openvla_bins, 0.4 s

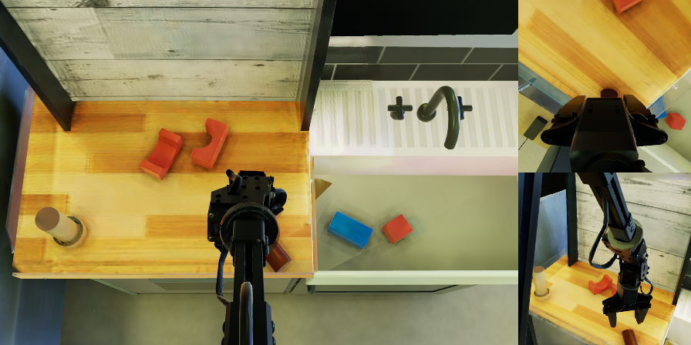R -11 68 678, -2 28 96, 76 -62 20, 46. Camera 817, 1 -30 -95

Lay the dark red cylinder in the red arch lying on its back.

129 129 130 127 130 130 223
